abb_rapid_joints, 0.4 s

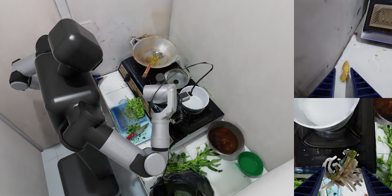R joints -47 -55 16 -125 -59 107 -36, 408 -220 219, 44 5 -90, 1 -100 -5, 69. L joints 53 25 -16 -115 -107 34 -45, 182 383 29, 87 37 -32, 39 -92 1, 29. Camera 47 -612 1081, 27 52 -81, 89 -46 0
T_ROB_R: MoveAbsJ [-47.2,-54.6,16.0,-124.5,-59.2,106.9,-36.4], vmax, fine, tool0;
T_ROB_R: g_MoveTo 69.2;
T_ROB_L: MoveAbsJ [52.6,25.1,-15.9,-114.7,-107.4,34.4,-45.4], vmax, fine, tool0;
T_ROB_L: g_MoveTo 28.5;

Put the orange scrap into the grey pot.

T_ROB_R: MoveAbsJ [-71.6,-46.6,29.6,-91.0,-56.8,100.7,-46.1], vmax, fine, tool0;
T_ROB_R: g_MoveTo 63.6;
T_ROB_L: MoveAbsJ [47.8,27.0,-19.1,-105.9,-113.5,39.8,-52.4], vmax, fine, tool0;
T_ROB_L: g_MoveTo 27.7;
